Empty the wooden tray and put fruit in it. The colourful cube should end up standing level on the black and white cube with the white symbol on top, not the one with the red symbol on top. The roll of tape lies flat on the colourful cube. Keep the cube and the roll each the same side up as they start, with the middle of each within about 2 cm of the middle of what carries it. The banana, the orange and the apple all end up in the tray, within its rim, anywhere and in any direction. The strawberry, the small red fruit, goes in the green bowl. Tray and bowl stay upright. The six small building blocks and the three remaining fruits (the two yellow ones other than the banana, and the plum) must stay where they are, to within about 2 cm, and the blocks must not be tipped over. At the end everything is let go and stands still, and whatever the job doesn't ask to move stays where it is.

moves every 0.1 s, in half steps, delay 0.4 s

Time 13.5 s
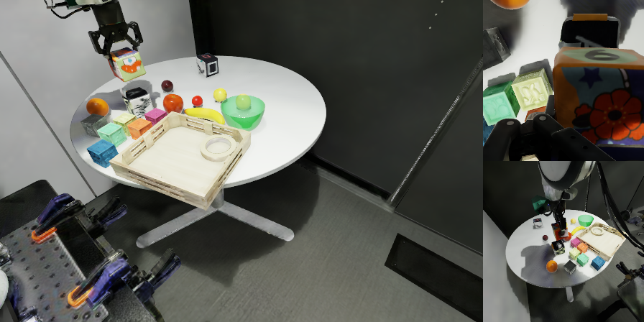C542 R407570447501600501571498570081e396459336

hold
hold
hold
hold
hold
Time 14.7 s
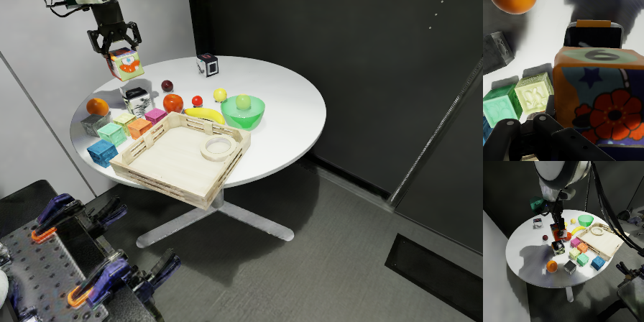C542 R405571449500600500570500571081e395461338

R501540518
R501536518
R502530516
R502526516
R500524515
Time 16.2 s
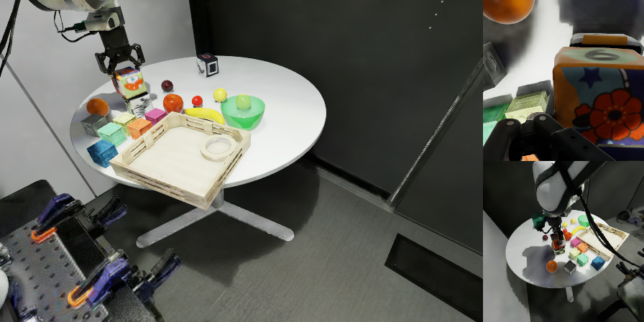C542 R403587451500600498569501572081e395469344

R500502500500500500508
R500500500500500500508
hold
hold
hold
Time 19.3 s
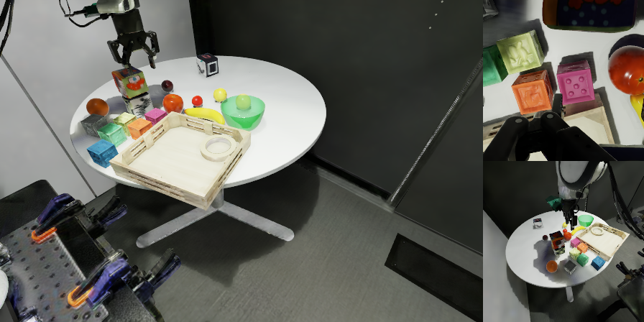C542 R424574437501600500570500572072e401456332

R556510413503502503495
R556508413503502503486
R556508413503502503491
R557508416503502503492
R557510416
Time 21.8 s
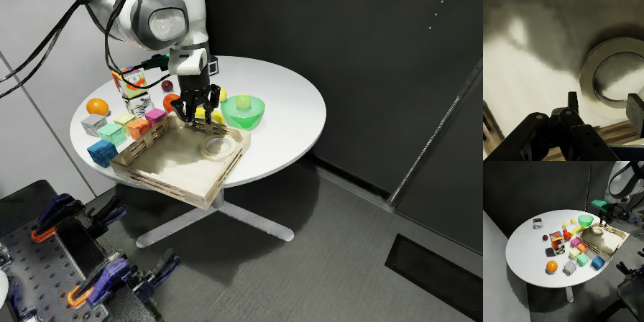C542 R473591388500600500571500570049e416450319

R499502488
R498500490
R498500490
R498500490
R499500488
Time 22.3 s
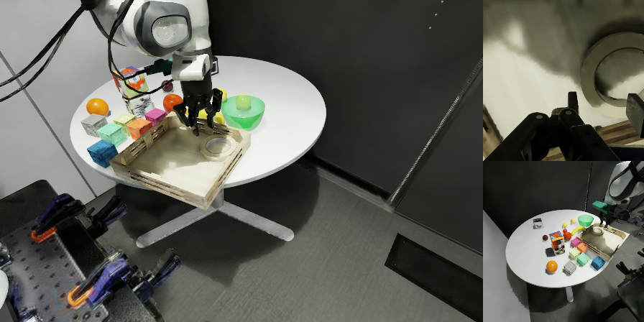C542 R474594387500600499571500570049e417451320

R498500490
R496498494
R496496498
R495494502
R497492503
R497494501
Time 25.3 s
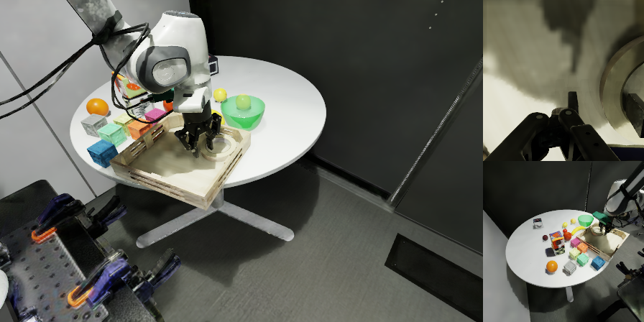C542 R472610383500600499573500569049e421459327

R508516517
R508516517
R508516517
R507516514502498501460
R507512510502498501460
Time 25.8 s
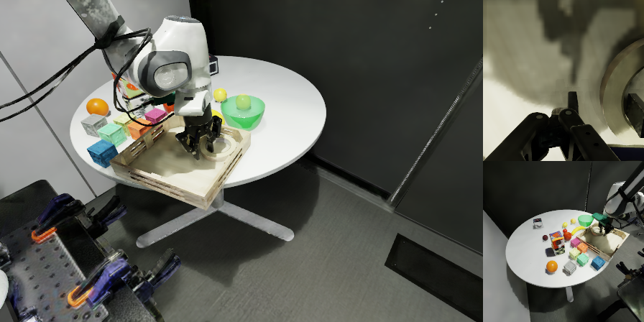C542 R473612384500600499572500569049e422460328

R505508504500500500460
R502502501500500500465
R500498500500500500474
R498496499500500500480
R496496498500500500480
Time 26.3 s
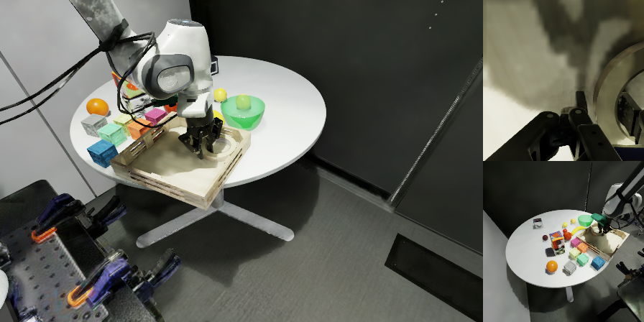C542 R473614386500600500572500570031e423462329

R496496498500500500480
R496496498
R496496498
R496496498
R496496498
R496496498
R498496499
R498496499
R499496497
R499496497
R499496497
R499496497
R499496497
R499498497
R499498497
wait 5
R501476498
R501452498
R498424499
R493406497
R486396496
R480394496
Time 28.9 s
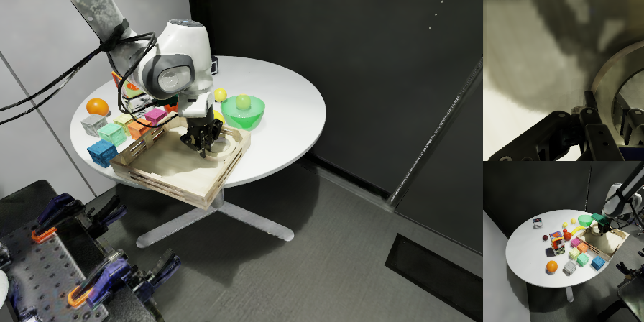C542 R474613386500600501572499570021e423461329

R473398497
R467402496
R457408498494502499490
R452412500494502499490
R444420503495502498490
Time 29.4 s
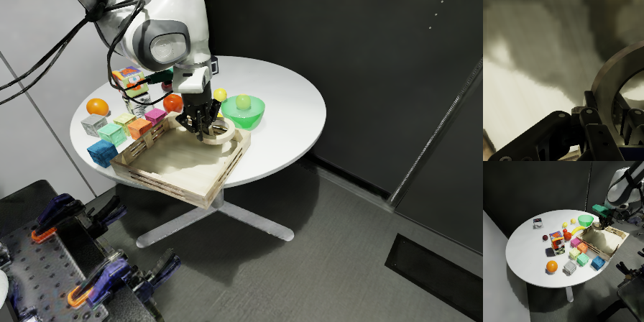C542 R473598388500600503571498570021e417453322

R438428507
R431440508
R423448512
R419460514
R416466517
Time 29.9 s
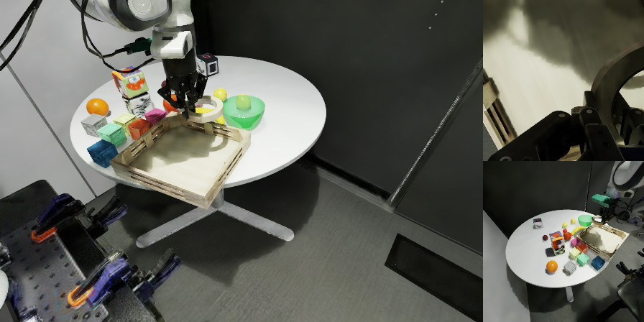C542 R466583390499600502571499570021e410445314

R414474521
R415476524
R417478529
R418478531
R422478538
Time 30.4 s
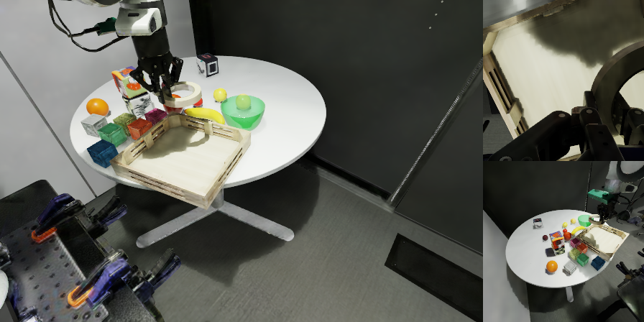C542 R449573394499600502571499571021e403441308

R424478543
R430478550
R433478558
R438478566
R440478572496504498490
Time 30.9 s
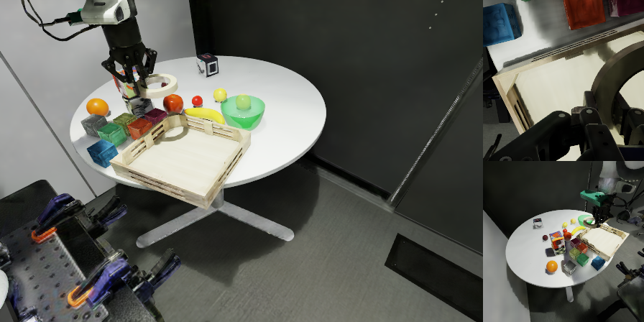C542 R432570400499600502571499571021e399440306

R445484580495504498490
R447488586495504498490
R450492592495504498490
R453494595495504498490
R456498599495504498490
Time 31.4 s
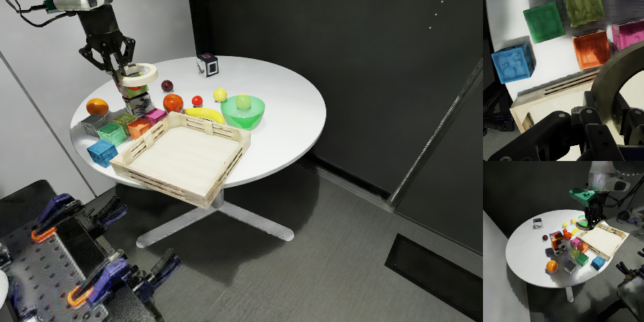C542 R418565409499600503571499571021e396440307

R457498601495502498490
R456504603495502496490
R455508605495504496490
R455520605495504496490
R457528601495504498490
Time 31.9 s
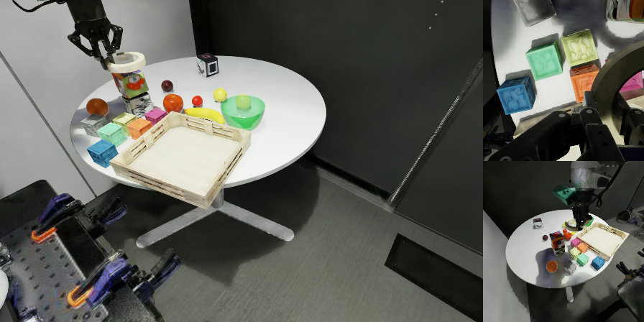C542 R407561421498600503571499570021e394443314

R473528580495504498490
R484542565495504496490
R492550551495504496490
R494554543495504496490
R494548539495504496490
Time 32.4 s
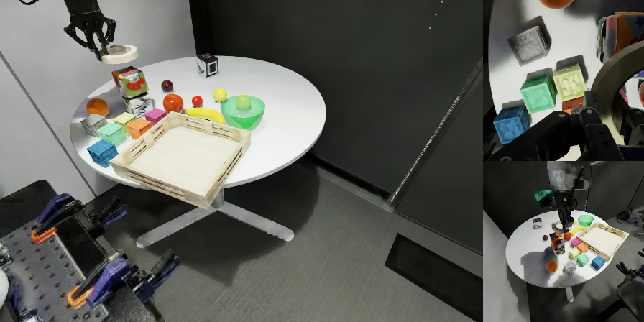C542 R397561436498600502571500571021e393448324

R498544534497504497490
R500538530
R504536526
R505534524
R504534526502504496490
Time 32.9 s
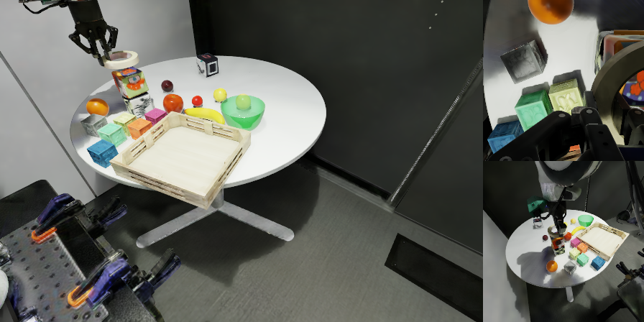C542 R394567441498600501571501571021e393454331

R504534526502504495490
R504534526502504495490
R505528524502504495490
R505522524
R505518522
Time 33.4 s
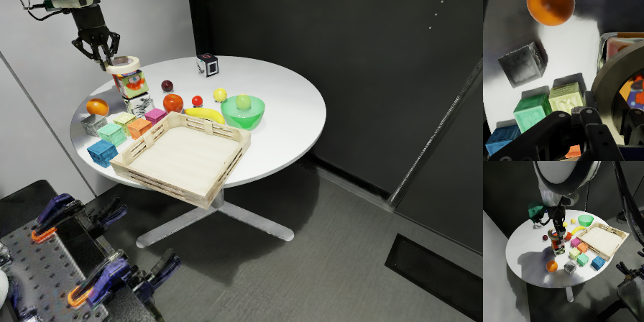C542 R394571441498600499571502571021e393456333

R505516522
R505514522
R505514522
R503514519502502496524
R502512516501502498524
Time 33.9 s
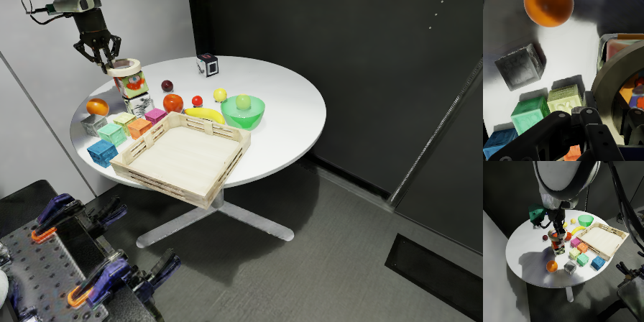C542 R394573442498600500571502570021e393457334

R502508510500500500523
R502502505498500499515
R502500501498500499506
R502498496
R501498494
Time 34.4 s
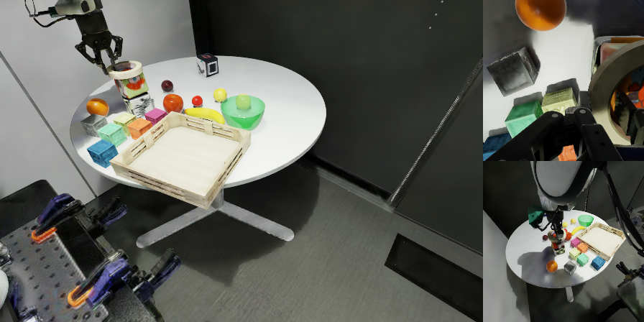C542 R394575444500600501572500570030e393458336

R500498491
R500498491
R500498491
R501498494
R500496496
R500496496
R499496497
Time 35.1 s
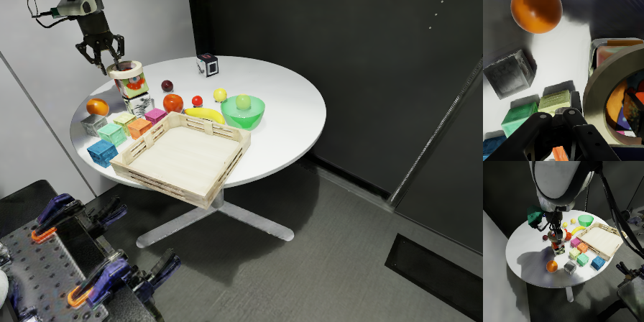C542 R395575445500600501572499569045e393459337

R499496497
R501496498
hold
hold
hold
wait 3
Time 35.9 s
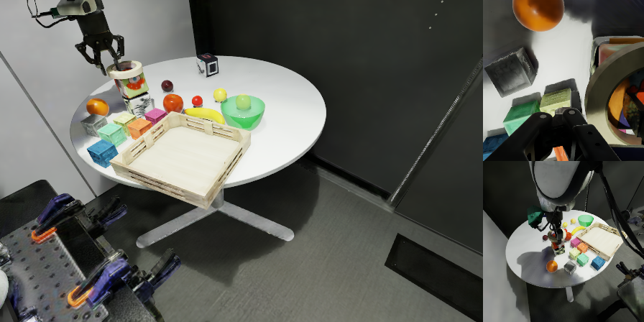C542 R395575445500600500572500569045e393459337

hold
R499478497
R499454497
R489432500502496501505
R479416502502494501505
R452434505502490501515
R429458508499488502511
R412496511499486502520
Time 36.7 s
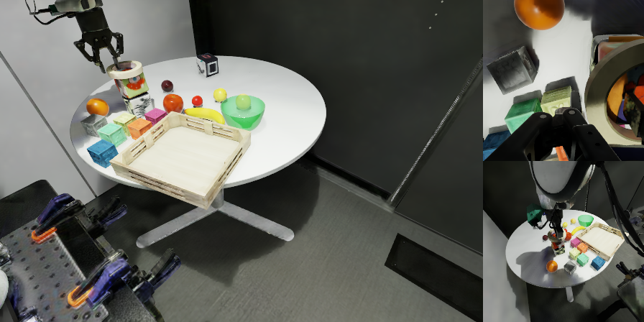C542 R395572444501600500572500569045e393458335

R408522514499486502512
R414544516499488502527
R421558520500490500518
R434574525502490501516
R443582529504490502509
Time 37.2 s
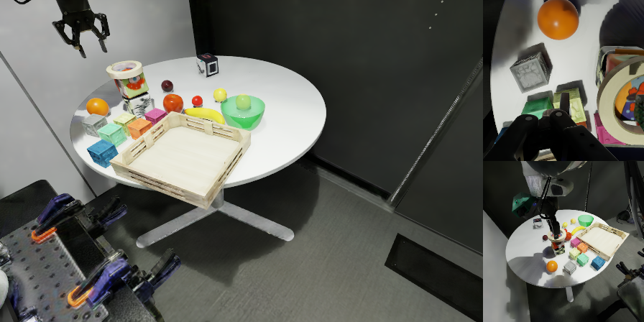C542 R385562444500600500568500574066e390455332

R462566531504494502500
R474564530506494501500
R482558531506496501500
R483556529506494501500
R483550528505496502500
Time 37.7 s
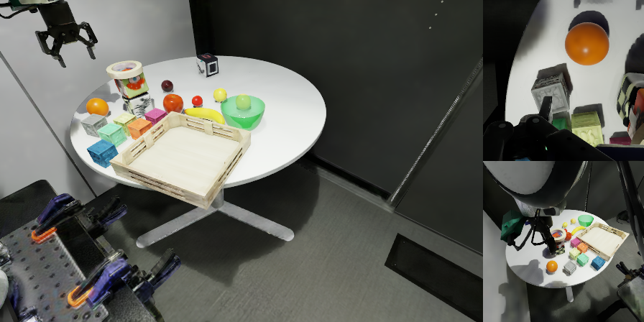C542 R372571443500600498562501578089e386458335

R484546526505496502500
R486540527505496502500
R489536526505496502500
R490534526505496502500
R490534526505496502500
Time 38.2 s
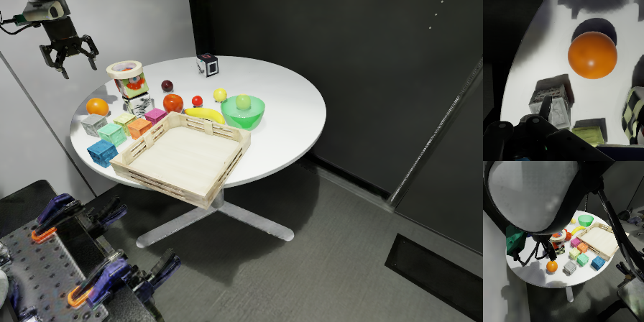C542 R369579444501600498560501580089e385462339

R491534525505496502500
R489532524505496502500
R489526524505496502500
R491520525505496502500
R491516525505496502500
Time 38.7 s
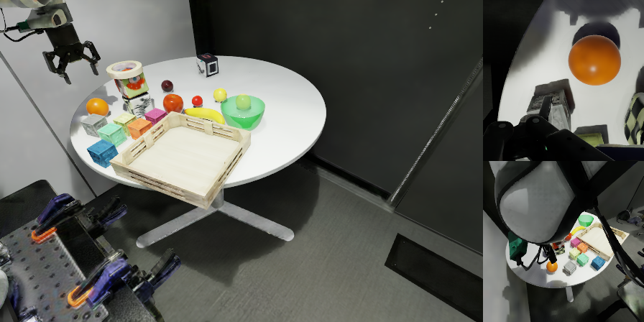C542 R369583444501600498560501580089e385464341

R491514525505498502500
R492514523505498502500
R492514523505498502500
R494514519505498502500
R496510514
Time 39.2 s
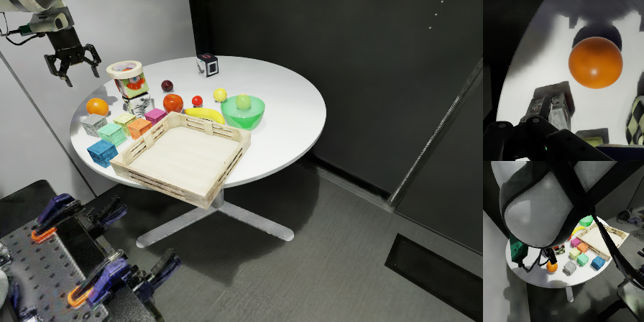C542 R369585444501600497560501580089e385465342

R499506508
hold
R502496501
R503496499
R502496496
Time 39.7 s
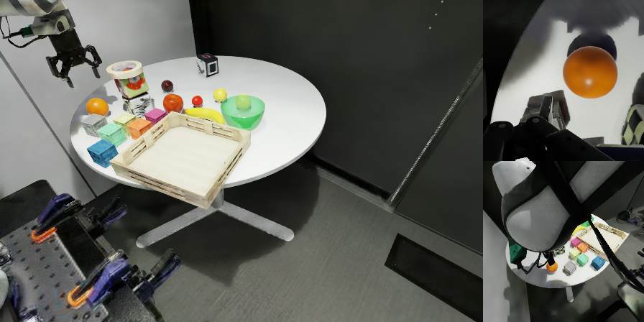C542 R367587447500600500559500581089e385467343

R502498496
R500498496
R500498496
R500498496
R500498496
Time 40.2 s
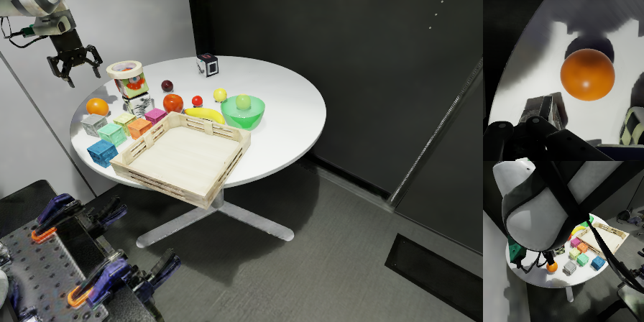C542 R368587448500600501559500581089e385467343

R501498494
R501498494
R502498495
R502498495
R501498494
R501498494
R502498496
R502498496
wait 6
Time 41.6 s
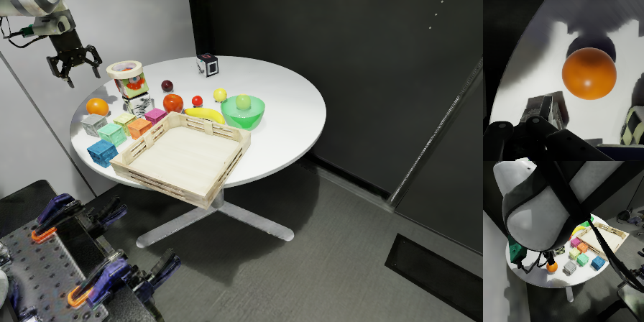C542 R367587447500600500559500581089e385467343

R500524500
R501546498
R501572498
R501590503
R500578509
R501574513
R500566515
R499560517
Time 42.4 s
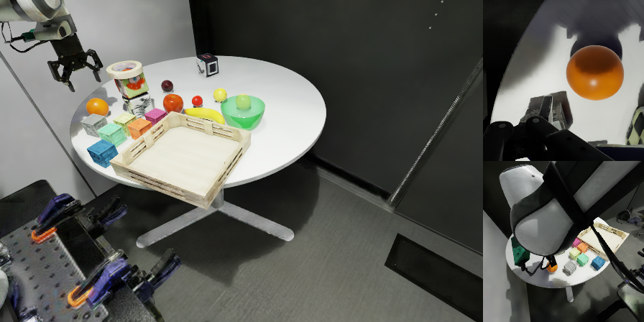C542 R368591445500600500559500581089e385468343

R498552519
R497546521
R498540523
R498536523
R498536523
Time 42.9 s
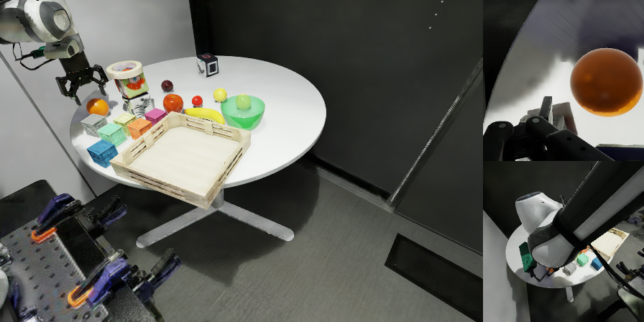C542 R368603444499600499559501580089e385472347

R497536523
R497536523
R497532523
R496526524
R498520525
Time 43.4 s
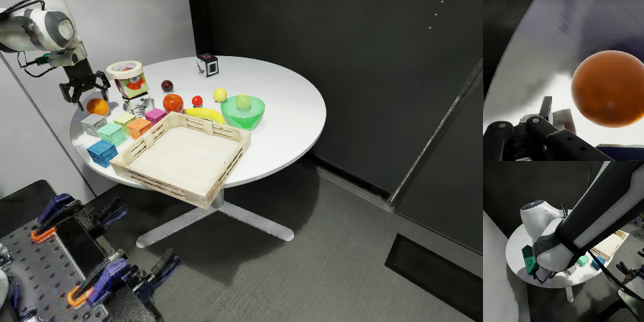C542 R368608444499600499559501580089e385475348

R498516523
R497516523
R497516521
R496516518
R496512514501498498460
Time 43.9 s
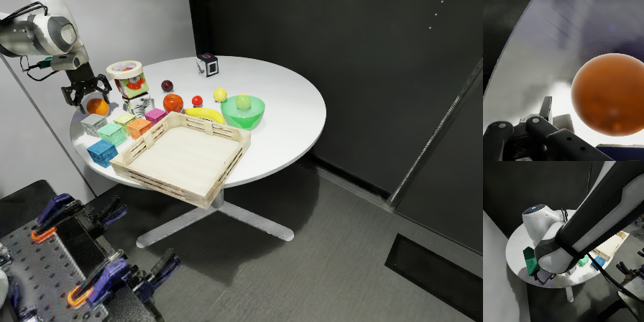C542 R368610444499600499559501580089e385477349

R499506508501500498460
R500502504500500500460
R502498501500500500460
R502498496500500500460
R502498495498500499460
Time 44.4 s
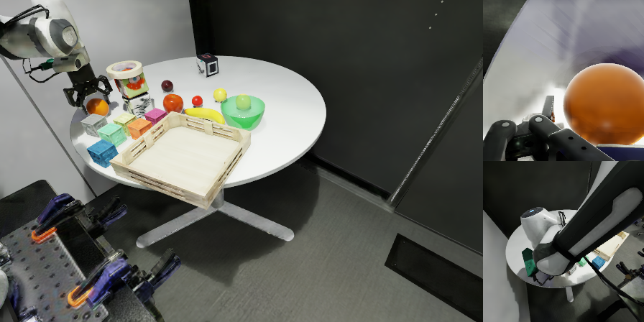C542 R368612446500600500559500581081e384479350

R501498494498500499460
R501498494
R501498494
R501498494
R501498494
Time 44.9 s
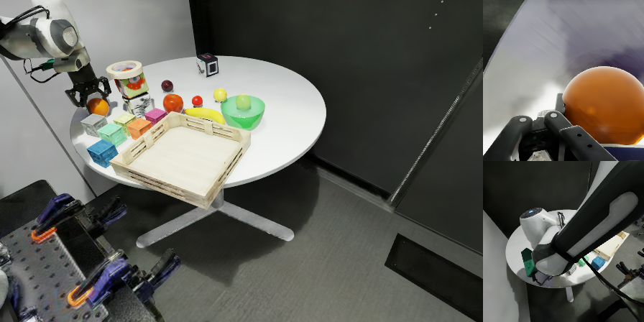C542 R368612447500600501558499581068e384480351

R501498494
R501498494
R501498494
R501498494
R500498496
R500498496
R500498496
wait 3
R500474500
R500448500
R501420498
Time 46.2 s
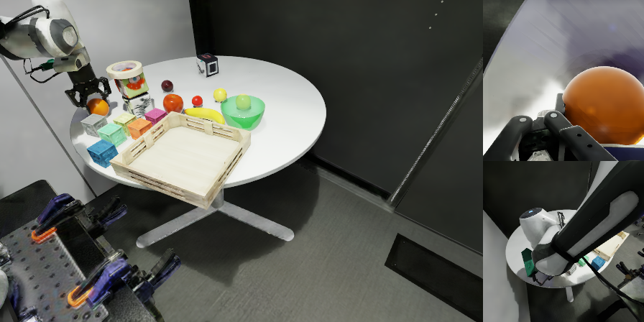C542 R368612447500600500558500581068e384480351

R502400495
R505392485
R506392476
R512398464
R516404455
R524414441
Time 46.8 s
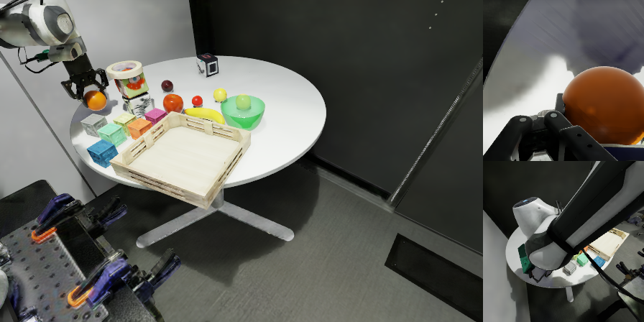C542 R368603447501600500558500581068e384475348

R529422430502502505490
R532436418501502507490
R535448411501500507490
R537462407501498507490
R538474405504498506490
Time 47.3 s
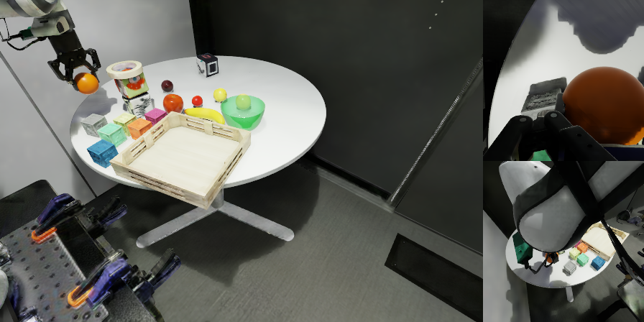C542 R370587443503600500558499581068e385464340

R536486409506498507490
R538494410508498508490
R541500413508498508490
R547500418508498506490
R553500425508498506490
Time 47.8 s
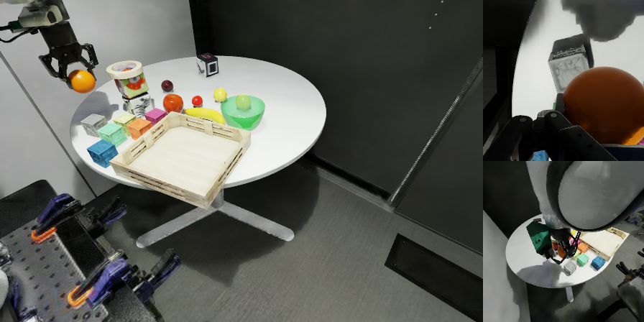C542 R379578426503600497560501580068e388451328

R559500432511498505490
R566500440511498505490
R572500447511496505490
R579500456509496504490
R584500468509498504490
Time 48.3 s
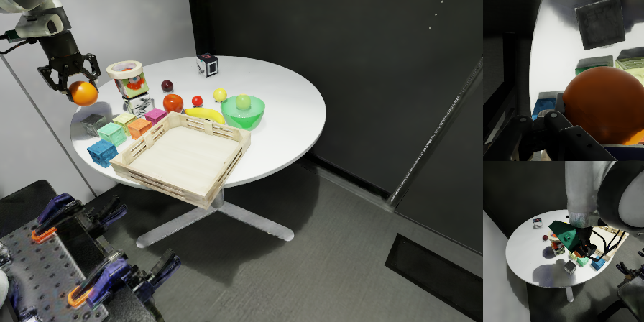C542 R388580409502600496560502580068e390444318

R588500480509498504490
R591500492509498504490
R593500502509498504490
R594502511509498504490
R596504521510498502490
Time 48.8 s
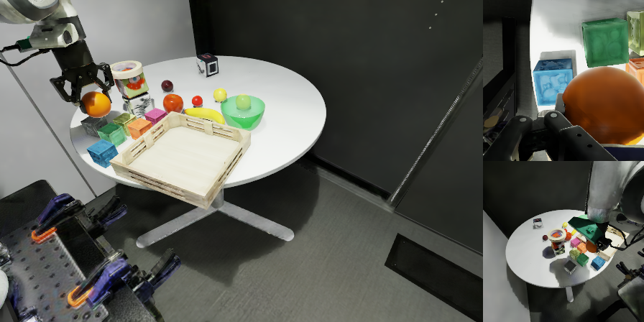C542 R402582398502600496559502580068e393441311

R596508530510498502490
R597514539510496502490
R598520546507496503490
R601528549507496503490
R600534551507498503490
